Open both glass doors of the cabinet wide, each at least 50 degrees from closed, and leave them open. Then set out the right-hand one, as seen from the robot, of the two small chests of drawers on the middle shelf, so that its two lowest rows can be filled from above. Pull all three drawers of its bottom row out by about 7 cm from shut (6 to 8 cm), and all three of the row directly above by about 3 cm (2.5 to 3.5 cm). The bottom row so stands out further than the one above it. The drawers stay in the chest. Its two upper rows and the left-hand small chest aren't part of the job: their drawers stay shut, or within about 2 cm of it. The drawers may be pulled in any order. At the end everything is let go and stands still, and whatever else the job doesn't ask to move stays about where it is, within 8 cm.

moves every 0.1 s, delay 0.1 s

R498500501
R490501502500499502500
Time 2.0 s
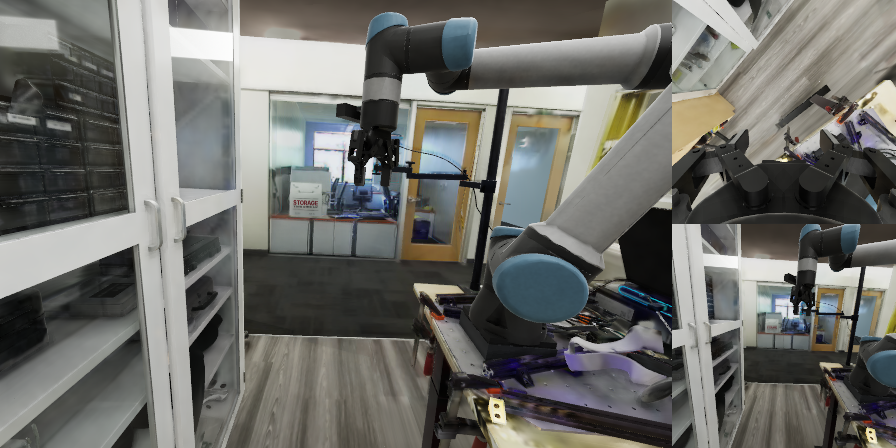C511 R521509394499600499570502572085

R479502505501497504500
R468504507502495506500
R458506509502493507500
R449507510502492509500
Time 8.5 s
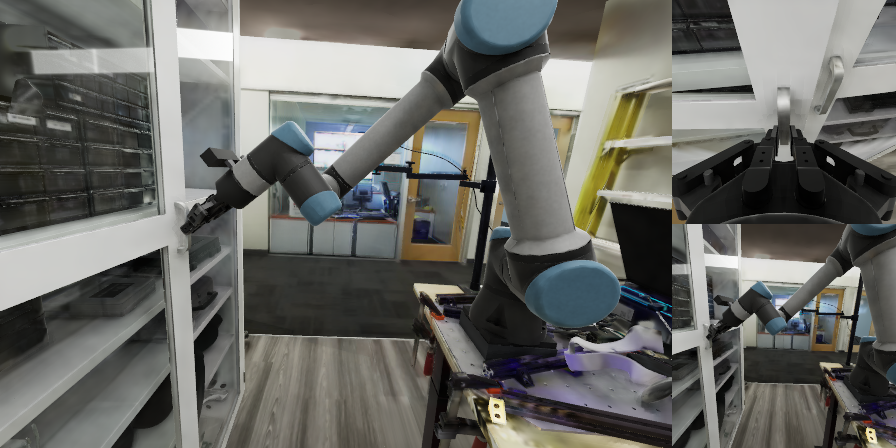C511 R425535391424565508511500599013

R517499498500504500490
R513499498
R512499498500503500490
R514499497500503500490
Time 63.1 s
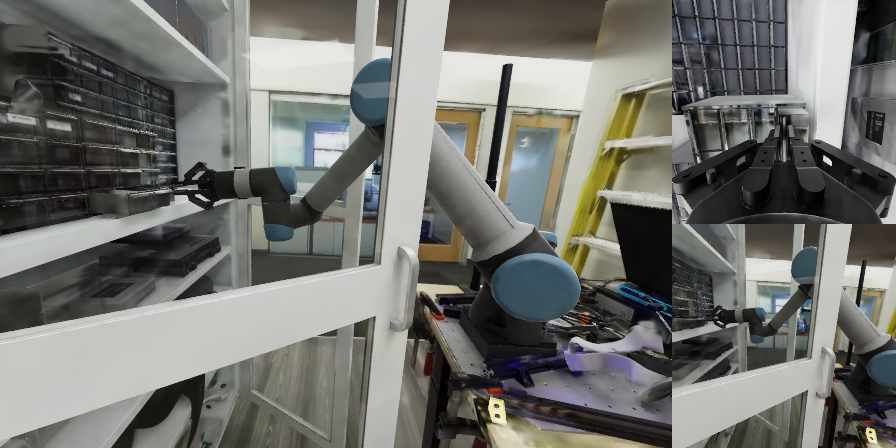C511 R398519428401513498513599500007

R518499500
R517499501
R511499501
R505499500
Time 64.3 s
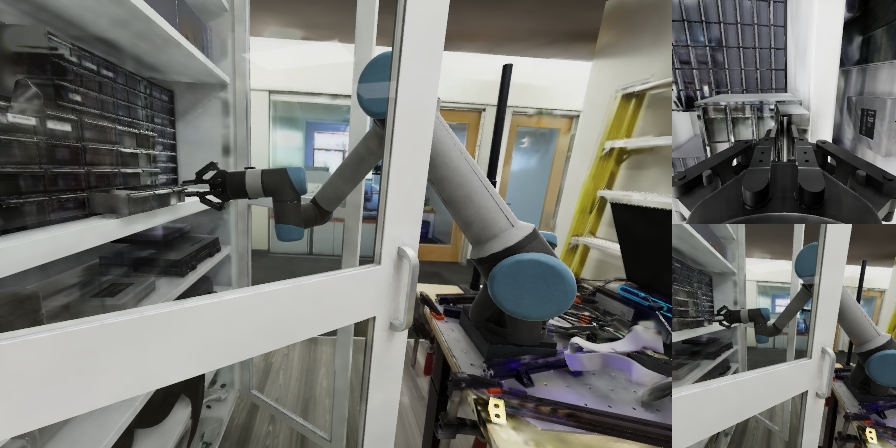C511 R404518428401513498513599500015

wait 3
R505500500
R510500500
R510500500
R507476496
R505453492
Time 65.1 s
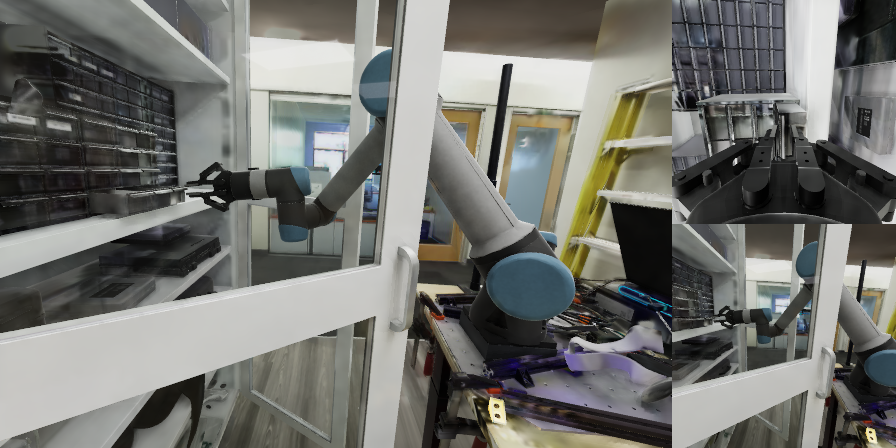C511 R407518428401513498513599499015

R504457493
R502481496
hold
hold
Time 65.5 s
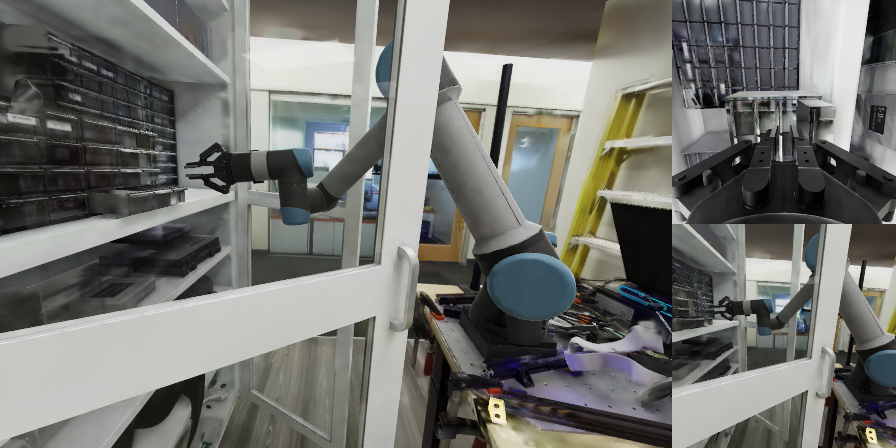C511 R408507426401513498513599500015

hold
R488500497500500499500
R463501492500500496500
R441502486501500493500
R445503485501500493500
R470502490501500496500
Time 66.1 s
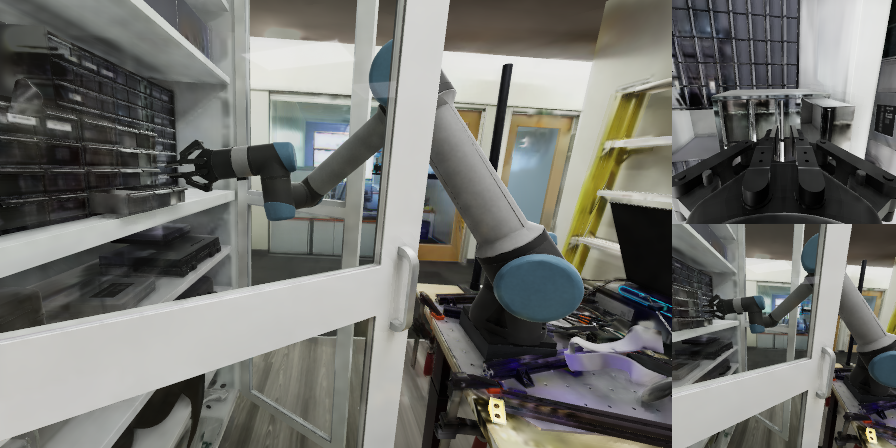C511 R395507423402518498518598500015

R492502497
hold
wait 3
R495501500
R490501500
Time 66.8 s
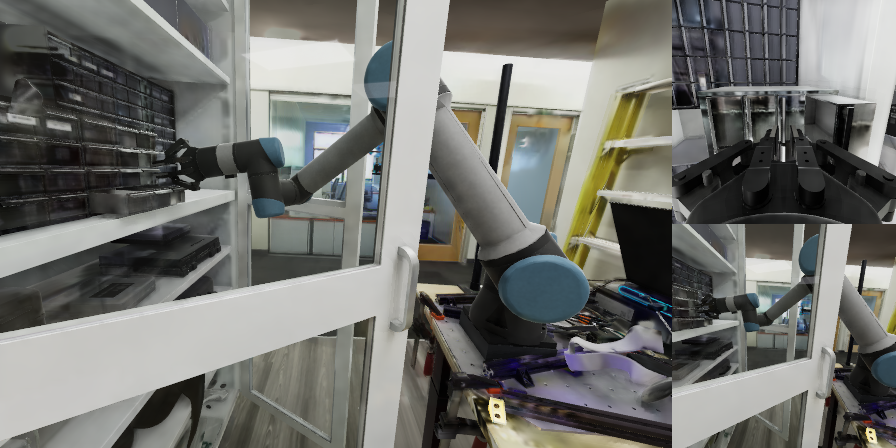C511 R390507422402520498520598501015

R489500500
R492501500
R497501500499500500485
R498501499499500500485
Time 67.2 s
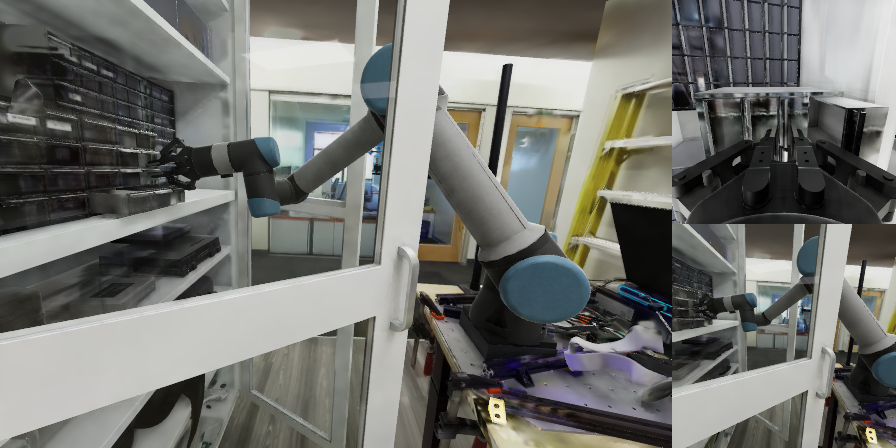C511 R387507422402520498520598501014

R499501499500500500486
R499500499500500500493
R500499499500500500493
R500499499500500500493
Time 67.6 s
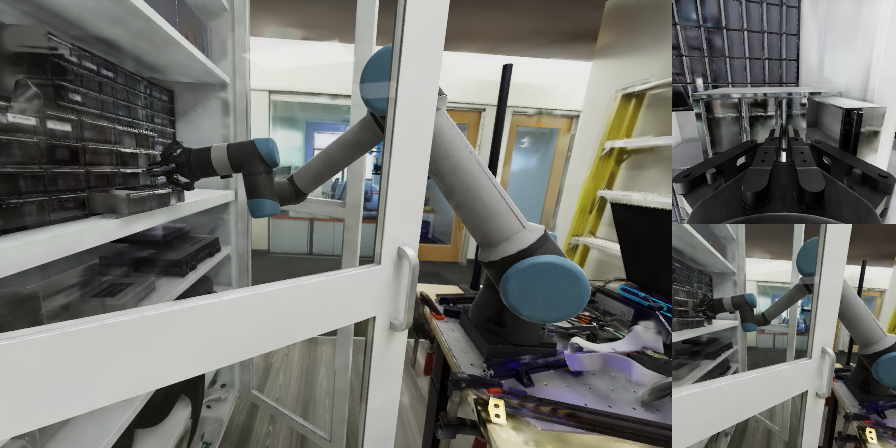C511 R387508422402520498520598500007

hold
hold
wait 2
R506499499
R512499499
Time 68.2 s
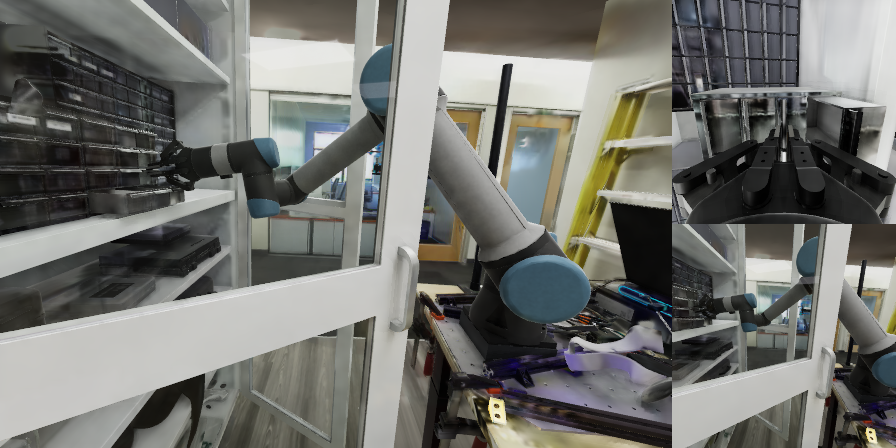C511 R387508422402520499520598500007

R516499500
R517499500
R517499500
R513499500
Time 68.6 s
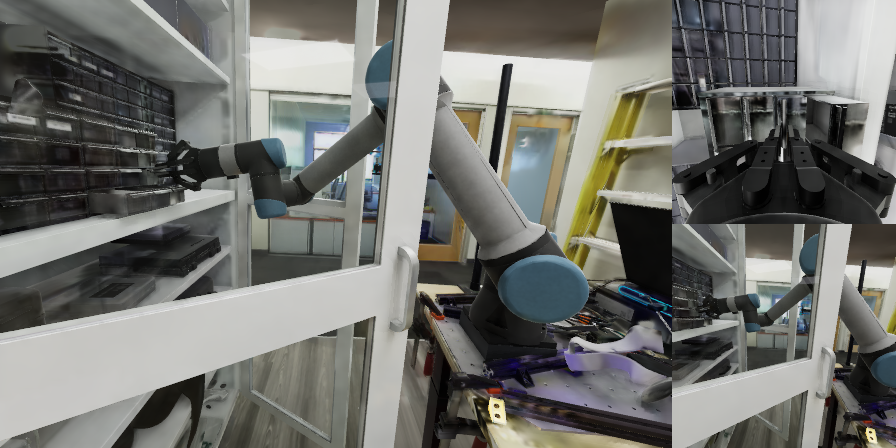C511 R393508422402520499520598500007

R507499500
R502499500
R501499500500499500514
R501499500500499500509
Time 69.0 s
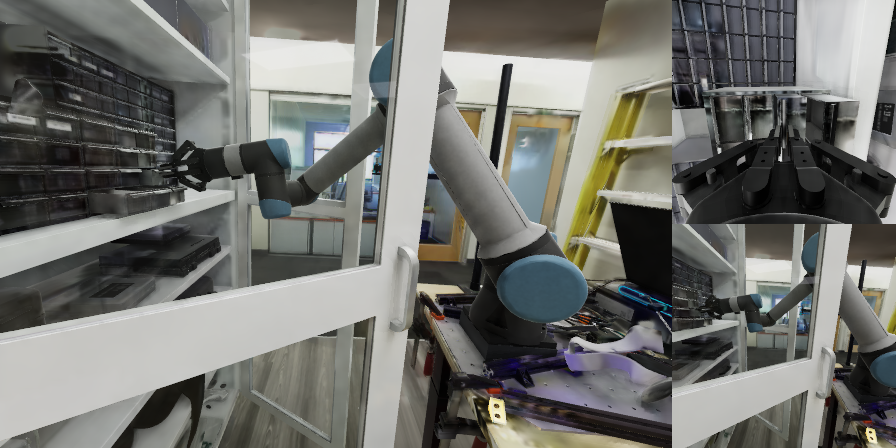C511 R394508422402520499520598500007

R501499500500500500509
hold
hold
hold
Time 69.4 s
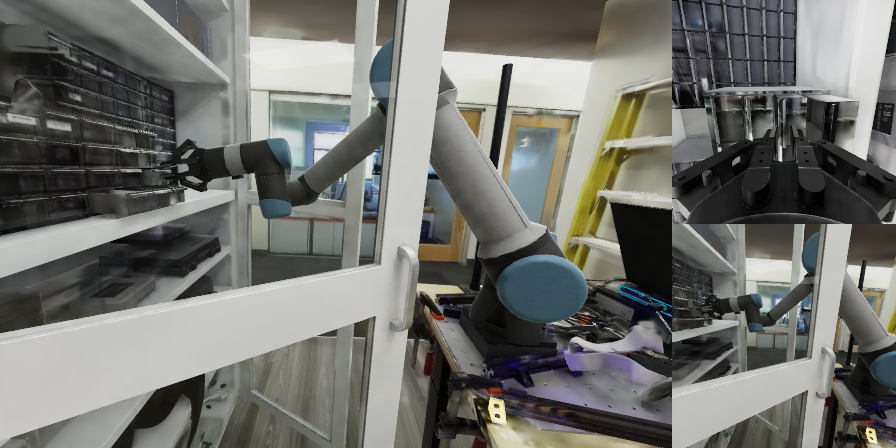C511 R394508422402520498520598500016

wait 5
R506500500
R511500500
R510500501
R507482484
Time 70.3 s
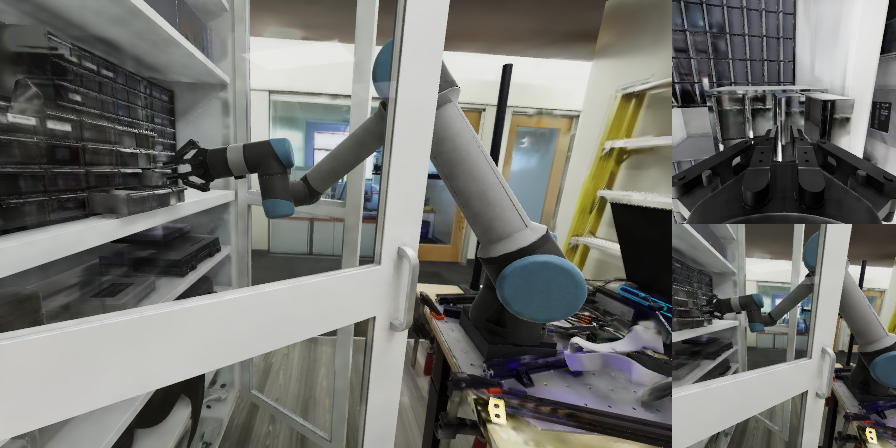C511 R397507422402520498521598500016

R505465467
R504469470
R501487487
hold
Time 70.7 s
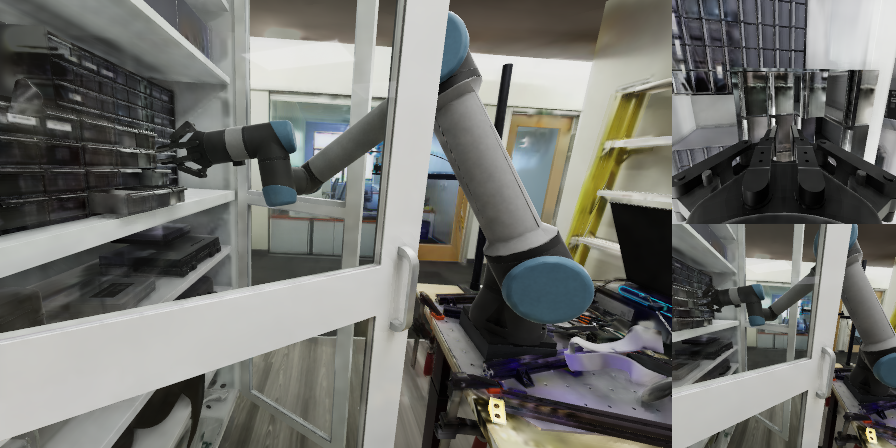C511 R399498414402520499520598500016

hold
R491510490
R474526471
R468533462
R479523474
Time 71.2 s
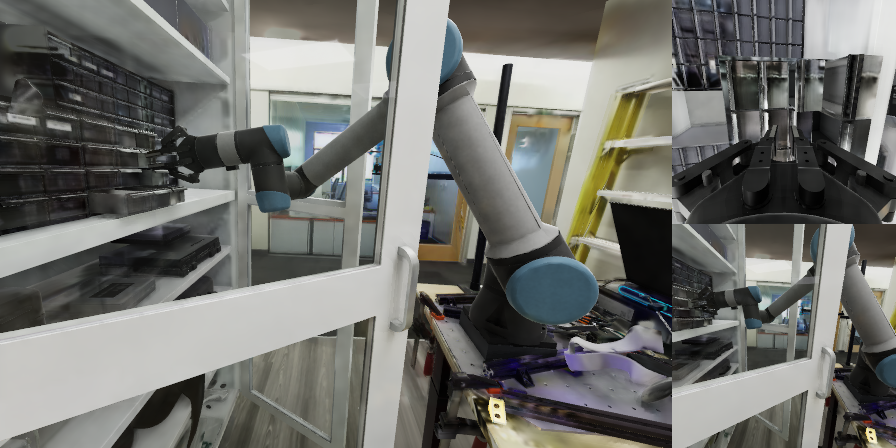C511 R394503408402520499520598500016

R494508491
hold
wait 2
R494501500
R489501499
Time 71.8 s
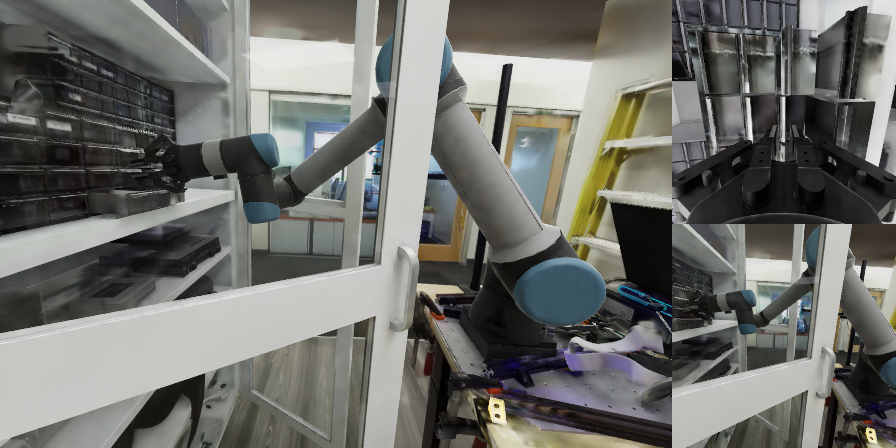C511 R390507404402520499520598500016

R489501499
R493501499
R497501500500499500484
R498501500500499500484
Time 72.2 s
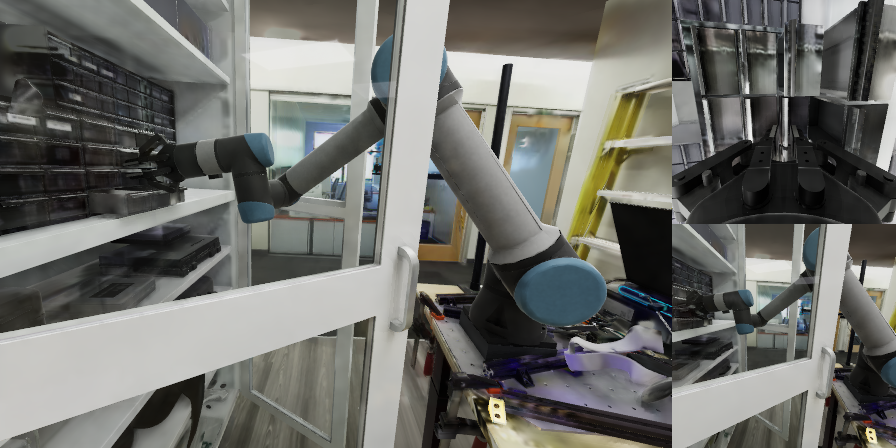C511 R387507404402520498520598500015

R499502499500500500485
R499500500500500500493
R500500500500500500493
R500499500500500500493
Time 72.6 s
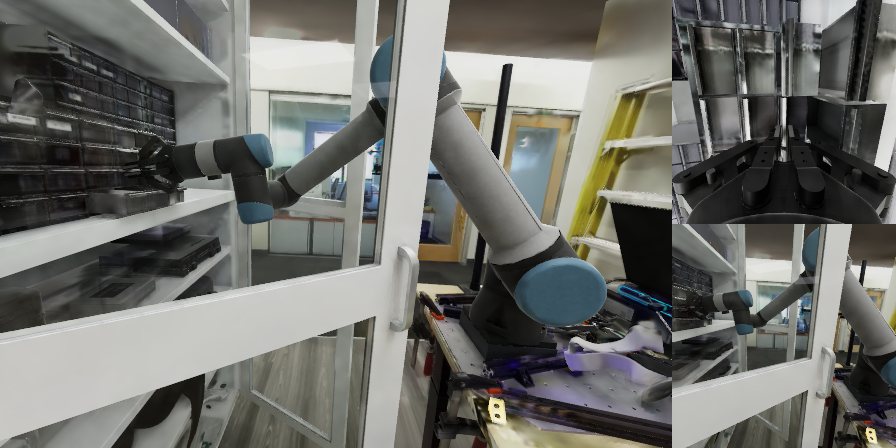C511 R387508403402520498520598500007

hold
hold
hold
hold
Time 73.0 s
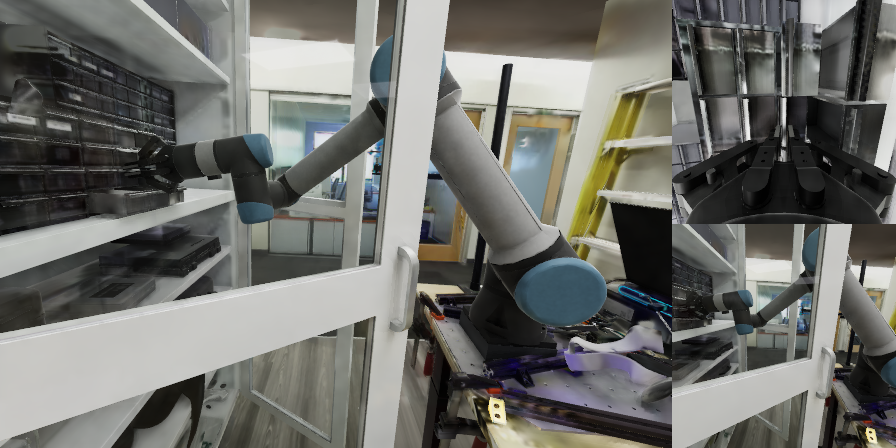C511 R387508403402520498520598500007

R506499500
R512499500
R517499501
R517499501
R517499501
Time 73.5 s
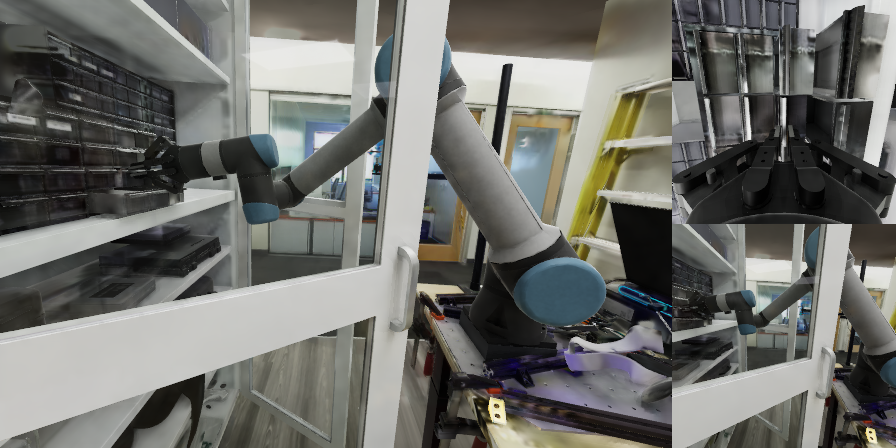C511 R391508404402520498520598500007

R513499501
R507499501
R503499500
R501499500500500500514
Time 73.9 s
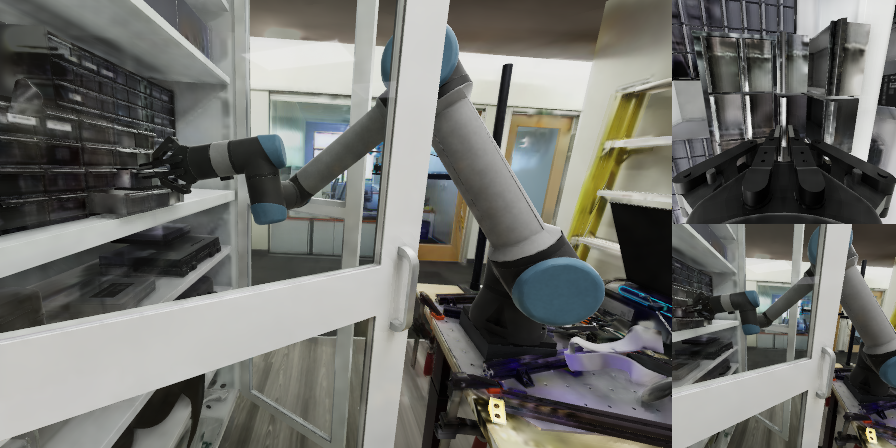C511 R394508404402520498520598500007

R501499501500500500509
R501499501500500500509
hold
hold
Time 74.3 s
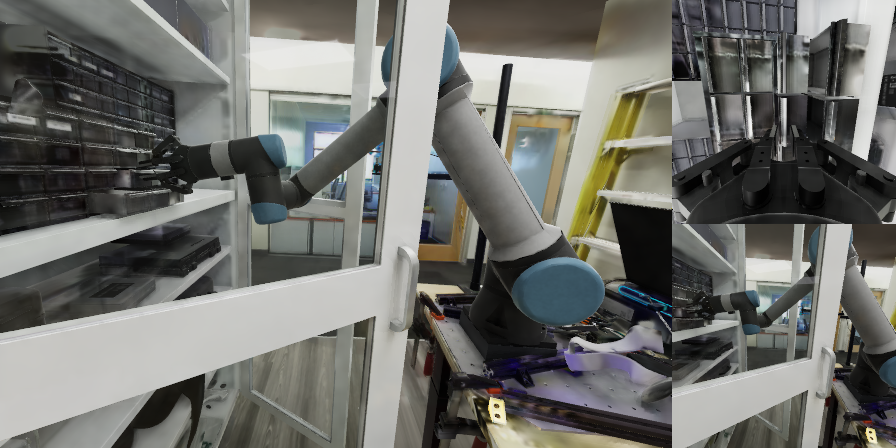C511 R395507404402520498520598500016

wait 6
R505500500
R511500500
R510500500
R507483483
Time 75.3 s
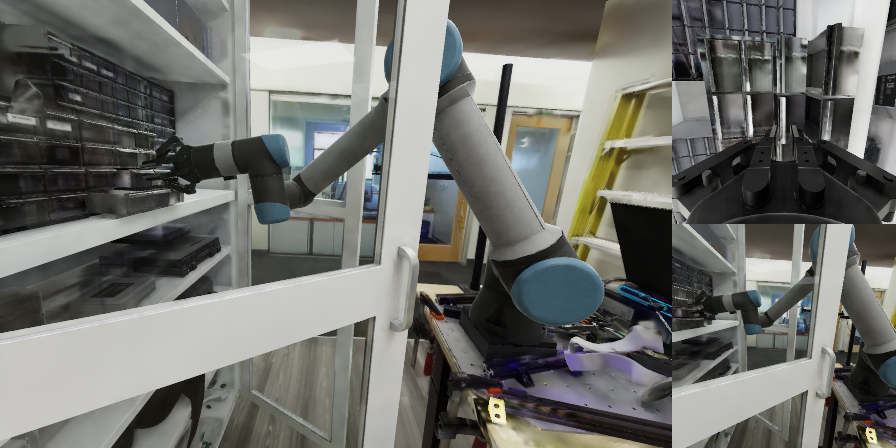C511 R397507404402521498521598500016

R505466466
R504470470
R502487486
hold
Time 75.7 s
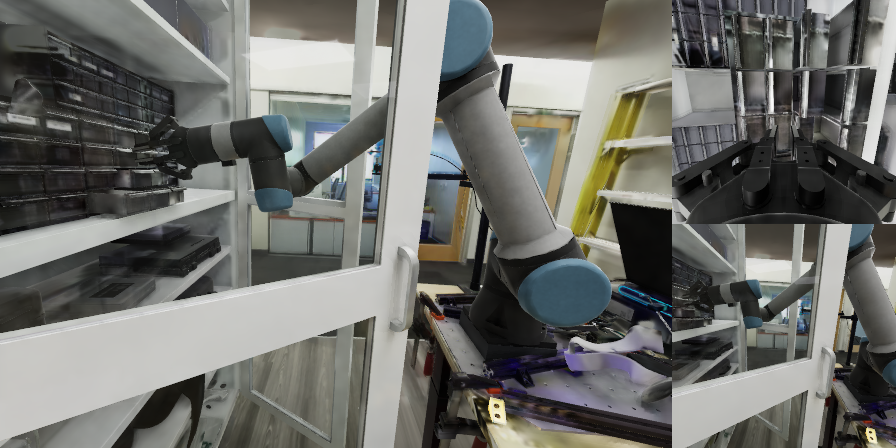C511 R399499396402521498521598500016

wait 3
R489509490
R472525472
R466532463
R478523474
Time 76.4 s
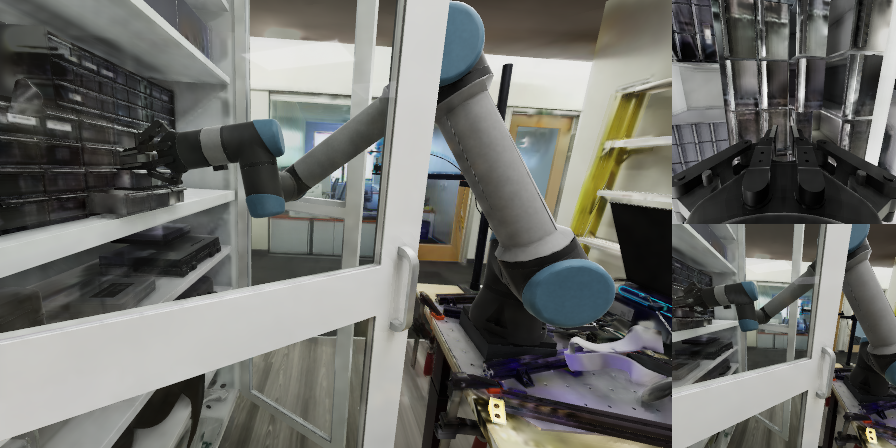C511 R391505388402520498520598500016

R493509491
R500502500
hold
R500502500
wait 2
R495501500
R490501500
